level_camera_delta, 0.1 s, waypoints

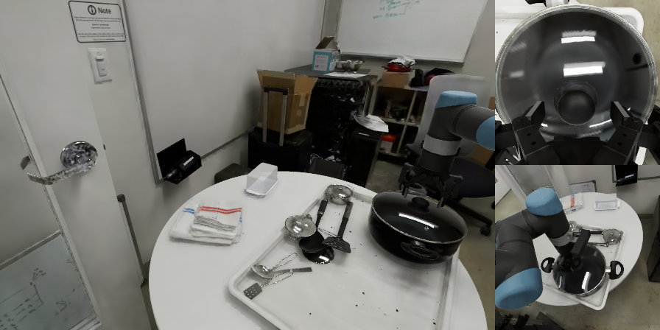R 515 443 638, 2 100 -3, 79 -4 -61, 77. Camera 604, 1 47 88, 100 -2 0

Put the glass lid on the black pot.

R500485500500500500508
